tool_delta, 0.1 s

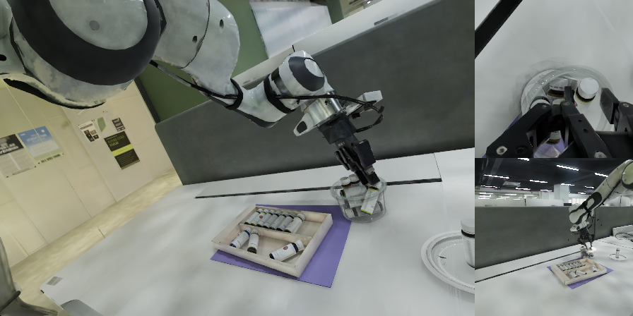R 214 291 511, 16 93 -34, 8 -36 -93, 31. Camera 374, -10 24 96, 93 38 0

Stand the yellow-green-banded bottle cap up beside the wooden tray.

R496506513500503499501
